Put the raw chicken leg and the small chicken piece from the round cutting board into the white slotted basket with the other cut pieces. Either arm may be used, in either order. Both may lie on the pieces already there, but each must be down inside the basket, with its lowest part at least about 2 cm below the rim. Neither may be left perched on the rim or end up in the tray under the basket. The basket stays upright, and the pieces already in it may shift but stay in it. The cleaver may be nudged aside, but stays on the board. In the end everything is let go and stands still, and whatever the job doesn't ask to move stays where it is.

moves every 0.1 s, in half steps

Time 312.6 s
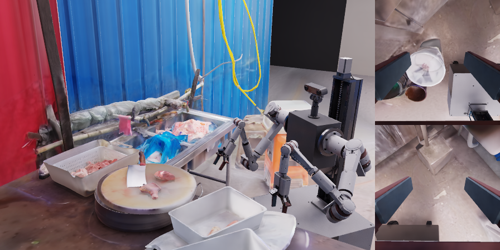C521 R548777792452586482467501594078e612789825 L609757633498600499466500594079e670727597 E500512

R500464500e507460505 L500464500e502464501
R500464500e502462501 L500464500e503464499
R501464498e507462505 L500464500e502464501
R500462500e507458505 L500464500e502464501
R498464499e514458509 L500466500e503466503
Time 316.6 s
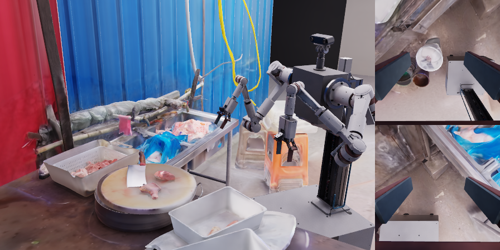C521 R548707792452586482467501594078e612719826 L609687633498600499467500594079e670657597 E500512

R502464501e507460505 L500464500e502464501
R498464499e512460508 L498464499e504464501
R500464500e512456508 L500464500e504462501
R502464501e508460507 L500464500e502464501
R502464501e503462503 L500464500e502464501
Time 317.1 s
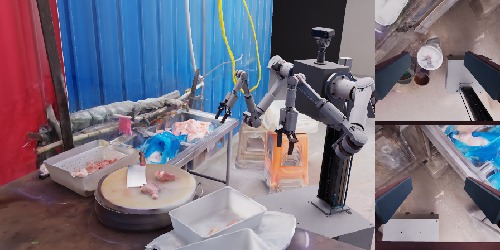C521 R548699792452586482467501594078e612710825 L609678633497600499467500594079e670648597 E500512

R498464499e509460505 L500464500e502466501
R500462500e509458505 L502462501e501464503
R500476500e505472504 L500476500e502476501
R498490499e510486508 L498490499e504490501
Re515490512 Le503498503
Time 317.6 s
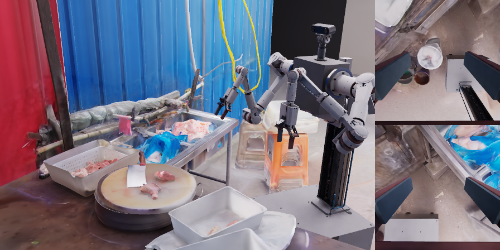C521 R548693792451586482467501594078e611705825 L609673633497600499467500594079e670643597 E500512

Re515492512 Le503500503
Re507494505 Le502498501
Re500498500 Le502500501
hold
hold
hold
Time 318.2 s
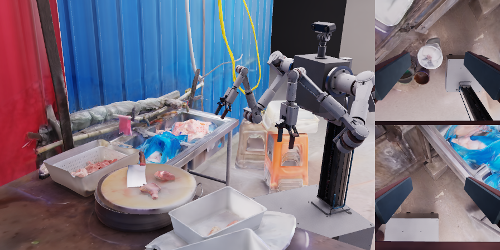C521 R548693792452586482467501594078e613704826 L609673633498600499466500594079e670642597 E502513

hold
hold
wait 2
E705614
E705614
E663572
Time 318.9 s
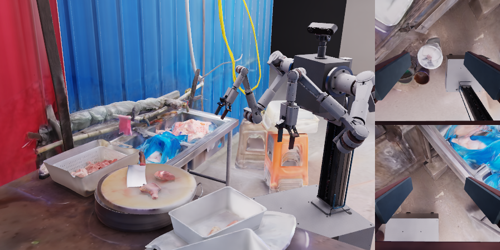C521 R548693792452586482467501594078e613704826 L609673633498600499466500594079e670643597 E524531

E593519
E527501
hold
hold
B505498497
B509496493
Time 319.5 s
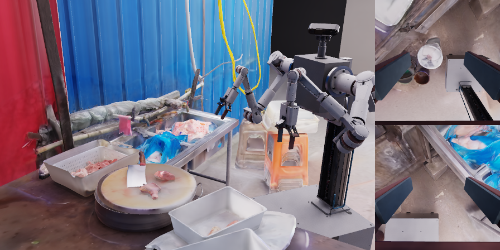C521 R548693792452586482467501594078e613704826 L609673633498600499466500594079e669643597 E541534

B514495490
B517493490
B519493488
B519493488
B519493488
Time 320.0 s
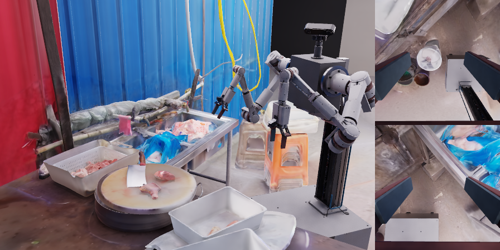C521 R543693796451586484469501595078e609704828 L600673635498600499469500595079e660643598 E541534

B519492488
B519492488
B519492488
B519493488
B518493487
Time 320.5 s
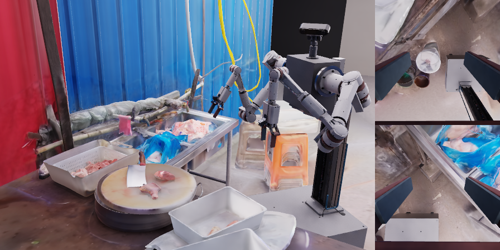C521 R537693800451586485472501596078e604704831 L590673638498600499471500596079e649643599 E541534

B518493487
B518493487
B519493488
B519493488
B519493488
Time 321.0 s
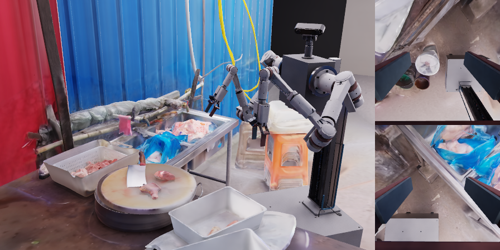C521 R532693805450586486475501597078e599704834 L579673641498600499474500597079e638643601 E541534

B519492488
B519492488
B519492488
B519493488
B519493487
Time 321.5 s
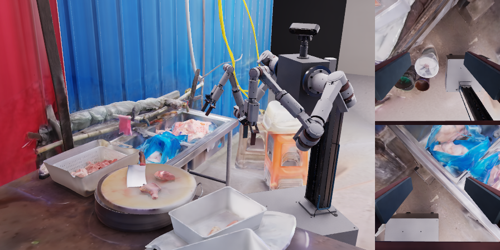C521 R526693810450586488478501597078e595704837 L569673645498600499477500597079e626643603 E541534

B519493487
B518493487
B518493488
B518493488
B519493488
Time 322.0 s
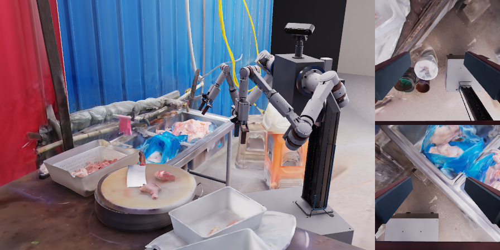C521 R521693815450586489480501598078e590704840 L559673649498600499480500598079e615643605 E541534

B519493488
B519493487
B519493487
B519493488
B519492488
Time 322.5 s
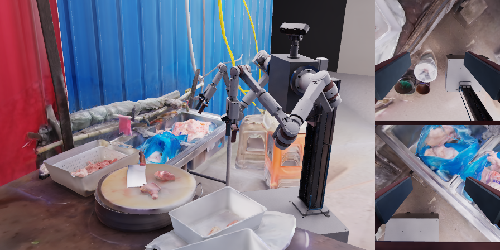C521 R516693820449586491483501599078e586704843 L549673653498600499483500599079e604643608 E541534

B519492488
B519492488
B519493488
B519493488
B519493487
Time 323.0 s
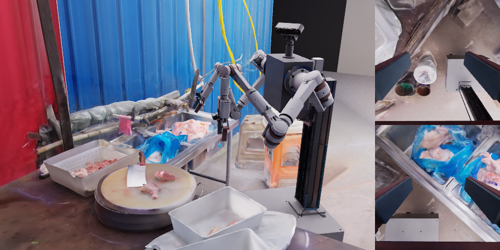C521 R511693826449586492486501599078e582704846 L540673658498600499486500599079e593643611 E541534

B519493487
B519493487
B519493488
B518493488
B518493488
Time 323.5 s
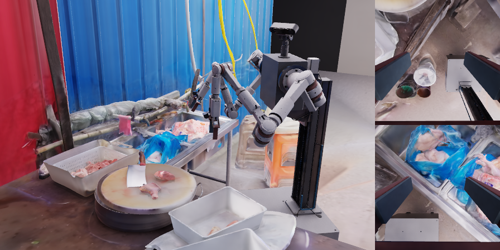C521 R507693831449586494489501599078e578704850 L530673663498600499489500599079e582643614 E541534

B518493488
B519493488
B519493487
B519493487
B519493487
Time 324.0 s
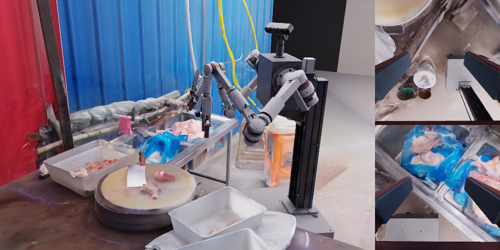C521 R502693837449586495492501600078e574704853 L521673668498600499491500600079e571643617 E541534

B519493488
B519493488
B519493488
B519493488
B519493488
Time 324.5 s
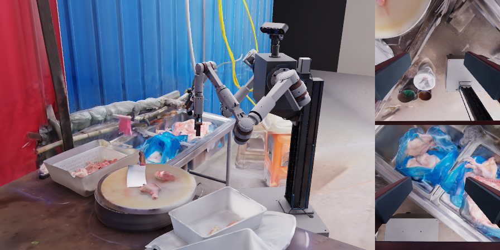C521 R498693843449586497495501600078e570704857 L511673673498600499494500600079e560643621 E541534

B519493488
B519493487
B519493487
B519493487
B519493488
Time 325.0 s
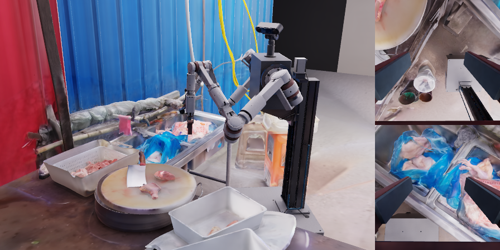C521 R494693849449586498498501600078e566704861 L502673679498600500497500600079e549643625 E541534

B519493488
B519493488
B518493488
B518493487
B518493487
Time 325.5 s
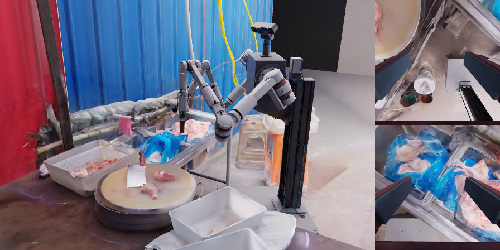C521 R490693855449586500501501600078e562704865 L493673684498600500500500600079e539643630 E541534

B519493488
B519494488
B519494488
B519494488
B519493487
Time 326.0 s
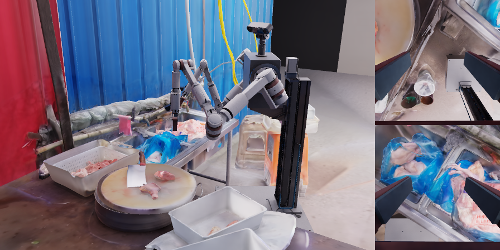C521 R486693860449586501504501600078e559704868 L484673690498600500503500600079e529643635 E541534

B519493488
B519493487
B519493488
B519493488
B519493488
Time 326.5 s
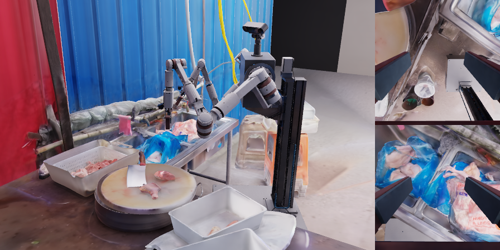C521 R482693867449586503507501600078e556704873 L476673697497600500506500600079e518643640 E541534

B519493487
B519493487
B519493487
B519493488
B519494488
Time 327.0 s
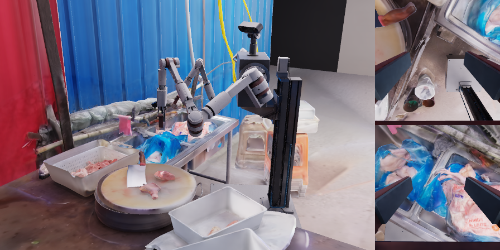C521 R479693873449586504510501600078e552704877 L467673703497600500509500600079e508643645 E541534

B519494488
B519494488
B519493487
B519493487
B519493488
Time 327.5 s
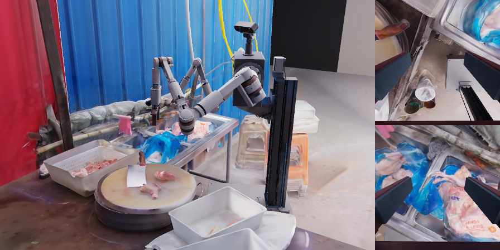C521 R476693880449586506513501599078e549704881 L459673710497600500512500599079e498643651 E541534

B519493488
B519493488
B518493488
B514495491
B509497494
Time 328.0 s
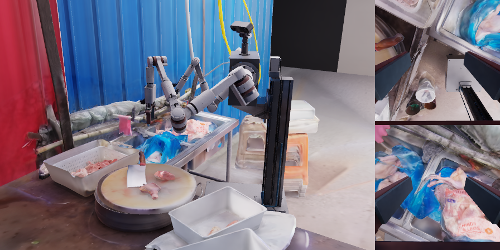C521 R473693886449586507515501599078e546704885 L452673717497600500515500599079e490643656 E541534

B505499497
hold
hold
hold
L502500482500504500494
L504502464500510500494
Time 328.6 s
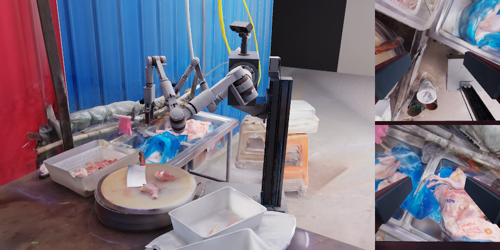C521 R472693886449586507516501599078e546704885 L451673716497600500518500598076e490643654 E541534

L506504438500518500495
L509504415500522500500
L510506395498526499500
L512506384498530499500
L512506380498528499500
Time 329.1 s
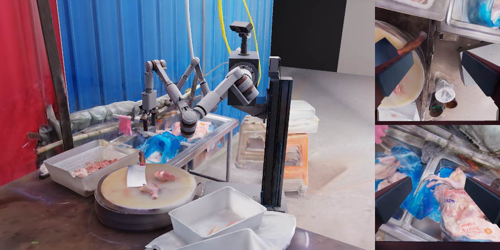C521 R473693887449586507516501599078e546704886 L453674691498600501543500590073e504640637 E541534

L512506380498528499500
L514506381498530499500
L515506379498530499500
L513508378498528499500
L515508379498528499500
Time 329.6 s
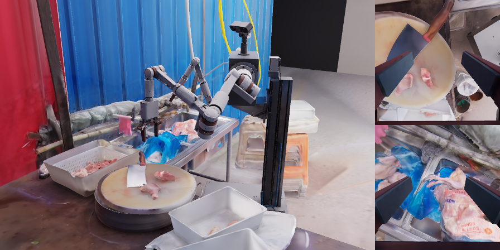C521 R473693887449586507516501599078e546704886 L456676661498600501569500573073e525632621 E541534

L515506379499530497500
L515506379498530496500
L515506379497528498500e555472480
L515508379498530499500e533526493
L514510384498530499500
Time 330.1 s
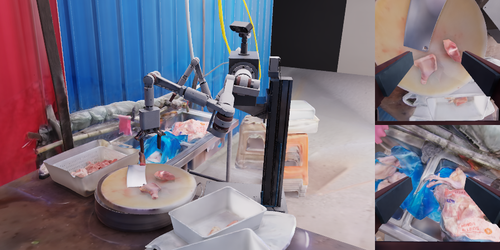C521 R473693886449586507516501599078e546704886 L460677629500600500588500548073e539627615 E541534

L512512392501528498500
L510508402501526498500
L511506412500522500500
L509504430500518500500
L505504447500514500500
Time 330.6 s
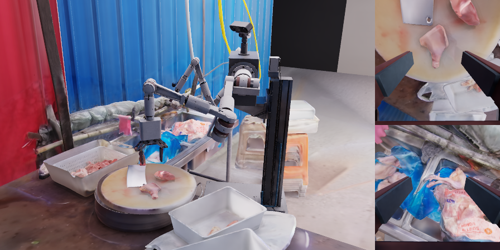C521 R473693886449586507516501599078e546704886 L462680606501600500596499527073e541633615 E541534

L504500464500508500500
L502500478500504500500
L502500489
hold
hold
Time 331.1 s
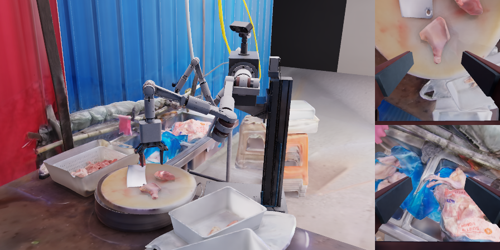C521 R473693886449586507516501599078e546704886 L463680602500600500597499524073e542633615 E541534

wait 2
L502520494
L504542486
L507572478
L510590473
L512586477
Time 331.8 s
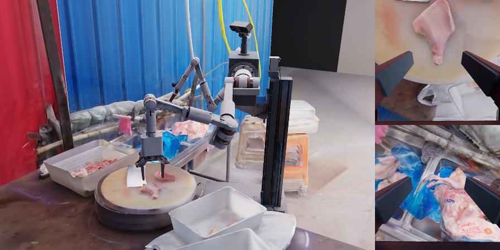C521 R473693886449586507516501599078e546704886 L464696596500600500597500524073e543643616 E541534

L510574480
L506558487
L504548493
L501538498
L502534501
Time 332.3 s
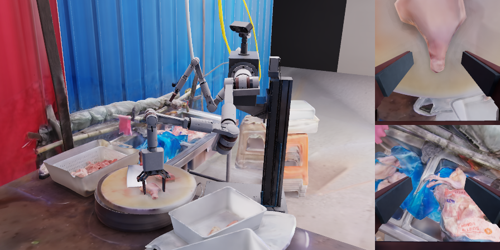C521 R473693887449586507516501599078e546704886 L465709594500600500597500524073e545649618 E541534

L502518501500498500460
L502506501500498500460
L500500500500500500460
L500498500500500500460
L500500500500502500465
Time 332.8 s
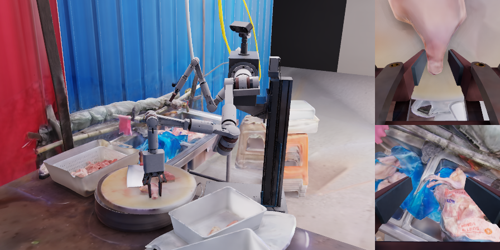C521 R472693886449586507516501599078e546704886 L466710594500600500597500525035e546650618 E541534

L500498500500502500466
L500500500500500500466
L500500500500500500467
L500484500
L500468500
L496450502
L494438506
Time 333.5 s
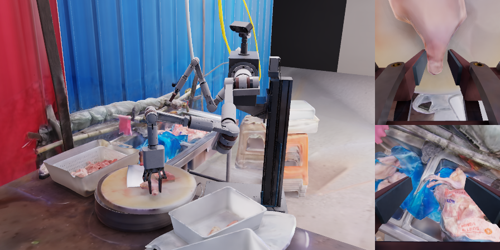C521 R472693886449586507516501599078e546704886 L466704594501600500597499525033e545648617 E541534

L491442506
L490450505
L491462506e486482500
L494472506e487488501
L495486504
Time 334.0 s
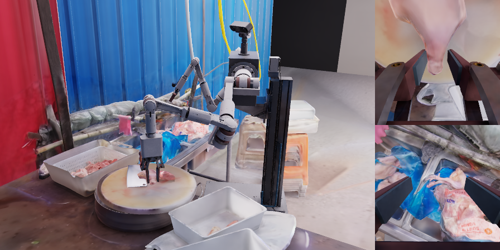C521 R472693886449586507516501599078e546704886 L464694596501600500597499525033e542642617 E541534

L497496501
hold
hold
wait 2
L489486514500498500490
L477476528502494501490
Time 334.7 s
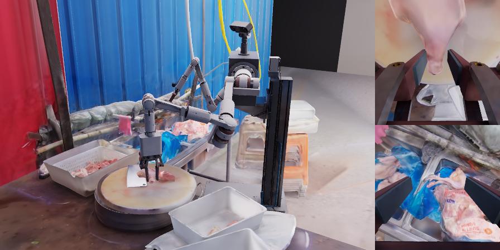C521 R472693886449586507516501599078e546704886 L462692598501600501596499527033e541639616 E541534

L459466550501490503490
L445462567500488504490
L435470580500488504490
L430482588500488504490
L425490592500488504490
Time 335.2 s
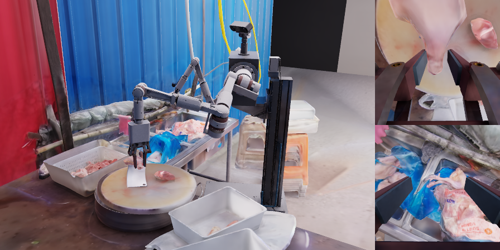C521 R472693886449586507515501599078e546704886 L447686617497600500592502539033e532629618 E541534

L422496597501488506490
L420498601503488507490
L421498599503488507490
L422498600503488507490
L422500600501488506490
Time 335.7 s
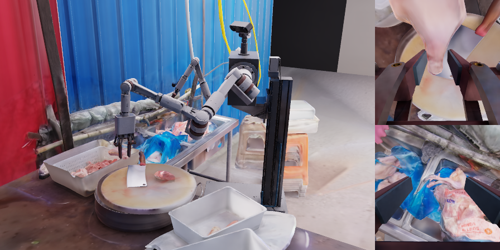C521 R472693886449586507515501599078e546704886 L426686642492600500586507551033e512638630 E541534

L422500600502488504490
L422500600502488504490
L423500598501486506490
L425500599501486506490e436498571
L425502599501488506490e438494575
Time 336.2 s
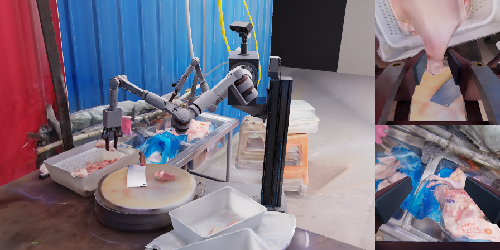C521 R472693886449586507515501599078e546704886 L407687667488599499578509562033e494641648 E541534

L426502598501488506490
L432528592502488504490
L438554584501490503490
L458580559
L475596539
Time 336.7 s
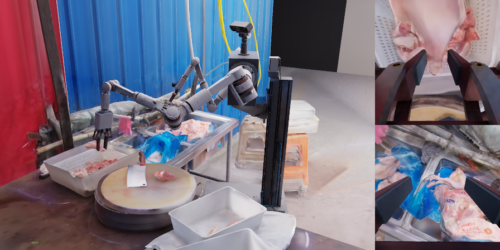C521 R473693887449586507516501599078e546704886 L391700687485599499572512568033e484644666 E541534

L488590523
L493578515
L497560508
L498546506
L499536502
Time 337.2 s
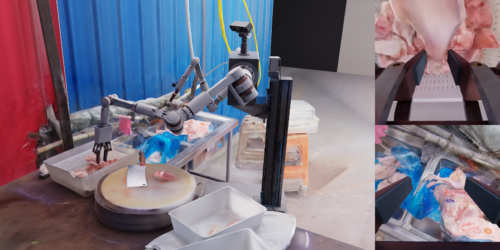C521 R473693887449586508516501599078e546704886 L389717689486599499572511569033e484651669 E541534

L500530500
L502516501
L502506501
hold
hold
L500498500500500500528
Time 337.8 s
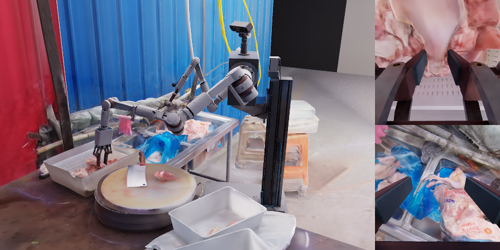C521 R473693887449586508516501599078e546704886 L389721689486599498572511568034e484653670 E541534

L500500500500500500528
L500500500500500500525
L500498500500500500507
hold
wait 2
L502478501
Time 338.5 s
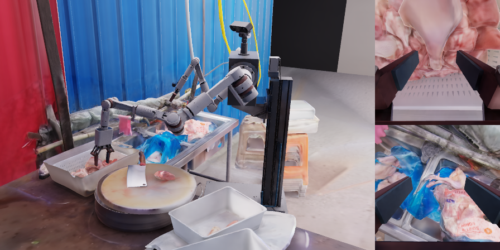C521 R473693887449586508516501599078e546704886 L389720690486599498572511568059e484652669 E541534

L503456499
L502422501
L504398500
L516386493
L530384483
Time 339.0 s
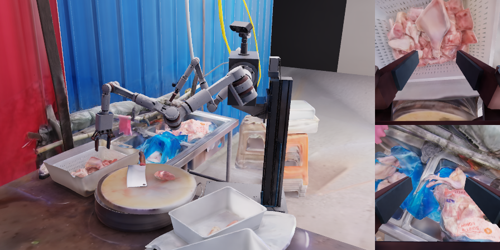C521 R473693887449586508516501599078e546704886 L393697690486599499573511568059e484645666 E541534

L558412461501494498513
L580438444502490497513
L595472432500490496509
L600492428500490496500
L603502426500488496500
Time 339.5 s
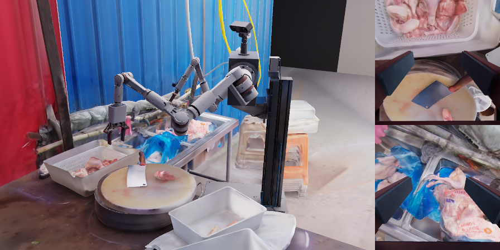C521 R473693887449586508516501599078e546704886 L415686675490599499567507574071e495645648 E541534

L602500425500488496500
L603500426500490496500
L603500426499490494500
L603502426500490493500
L603500426501490494500
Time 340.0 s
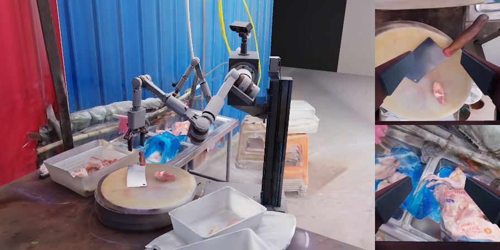C521 R473693887449586508516501599078e546704886 L442686656495600500560503580071e517646629 E541534

L603500426500488496500
L603500426499488494500
L597502431499490494500
L589502438499492494500
L570502452500492496500
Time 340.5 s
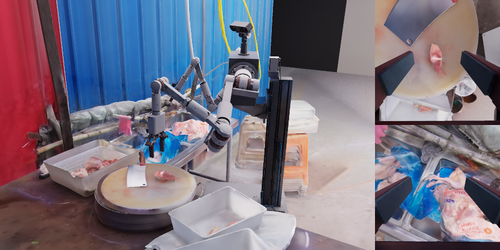C521 R473693887449586508516501599078e546704886 L467685638499600500552501586071e538650620 E541534

L555502466502494497500
L535502477
L521502485500498500500
L510500495
hold
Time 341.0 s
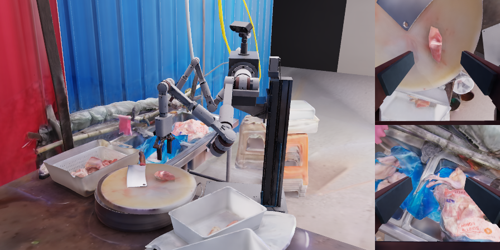C521 R473693887449586508516501599078e546704886 L474685634500600500550500587071e543656621 E541534

hold
hold
L498516499
L497534498
L499554497501502498500
L499564497501504498500
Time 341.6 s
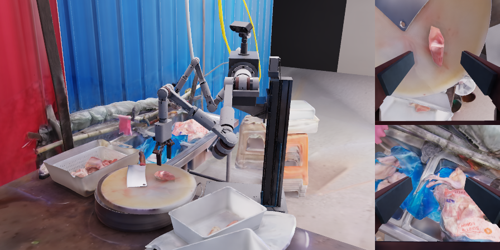C521 R473693887449586508516501599078e546704886 L474693633500600500551500586071e545661623 E541534

L498558499
L500548500501502498500
L502540501
L502536501
L500532500
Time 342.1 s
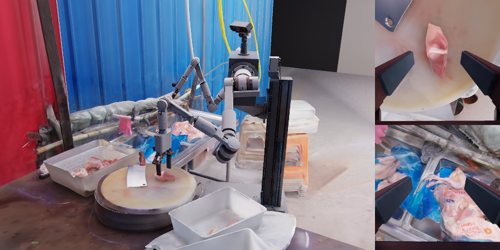C521 R473693887449586508516501599078e546704886 L473705633500600501552499586071e548667625 E541534

L500528500
L502514501498500499460
L502504501498500499460
L500500500500500500460
L500498500500500500460
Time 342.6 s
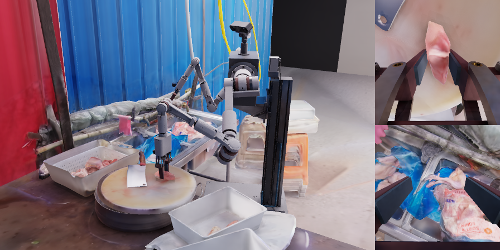C521 R473693887449586508516501599078e546704886 L473708633501600500552499586030e549668625 E541534

L500498500500500500469
L500500500500500500472
L502500501500500500472
L500498500500500500472
L500482500
L500468500
L494452501
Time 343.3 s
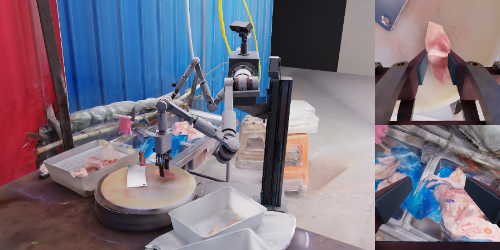C521 R473693887449586508516501599078e546704886 L474704633501600500552499586028e547666625 E541534

L492438502
L489442503
L488450504
L490462505
L491472504
